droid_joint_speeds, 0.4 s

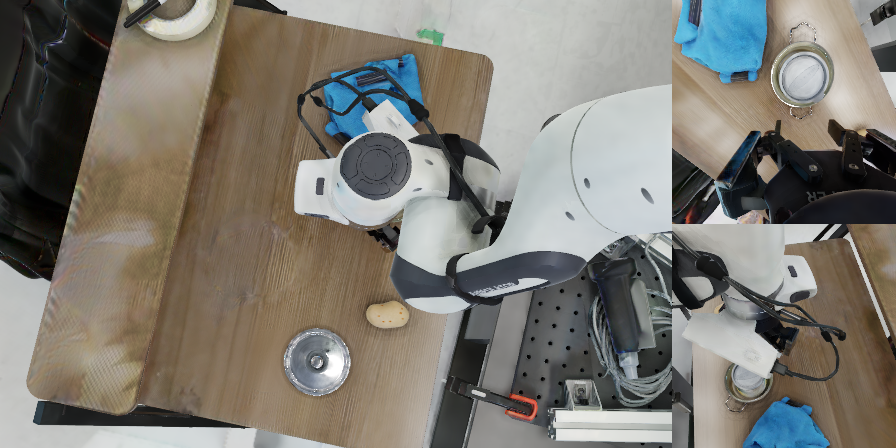R joints -17 37 11 -121 -17 158 -51, 563 -41 70, 1 0 -100, -87 50 -1, 67. Camera 551 118 1175, 4 -12 -99, -95 -30 0

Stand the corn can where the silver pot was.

[-0.18, -0.03, -0.02, -0.05, 0.00, 0.03, -0.18, 0.03]
